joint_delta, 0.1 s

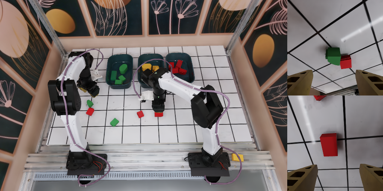R joints 42 115 93 -73 0 -43, 274 -69 87, -5 -6 -100, 99 -10 -5, 57. L joints 0 122 103 -84 -5 32, 356 320 91, -22 8 -97, -54 -84 5, 58. Camera -162 -2 956, 50 2 -87, -1 -100 -2

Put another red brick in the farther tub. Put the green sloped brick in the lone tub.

R519478409574494524501 L511468401573478529501
